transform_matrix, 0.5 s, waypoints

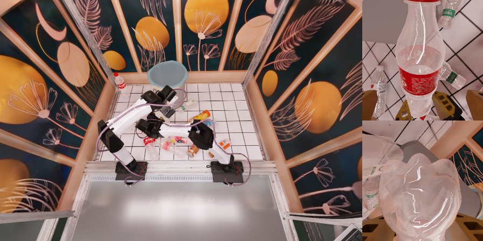R 309 143 157, 92 0 -38, 28 69 66, 50. L 316 83 244, 55 2 -83, -59 -70 -41, 93. Camera -211 -42 954, 51 3 -86, 0 -100 -3
right matrix: -0.264 0.279 0.923 0.309 0.720 0.694 -0.004 0.143 -0.642 0.664 -0.384 0.157; gripper: 0.050
left matrix: 0.589 -0.588 0.555 0.316 -0.715 -0.699 0.018 0.083 0.377 -0.407 -0.832 0.244; gripper: 0.093

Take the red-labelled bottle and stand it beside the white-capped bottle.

right matrix: -0.261 0.277 0.925 0.309 0.725 0.688 -0.001 0.143 -0.637 0.671 -0.381 0.161; gripper: 0.045
left matrix: 0.582 -0.584 0.567 0.315 -0.722 -0.691 0.030 0.085 0.374 -0.427 -0.823 0.253; gripper: 0.094
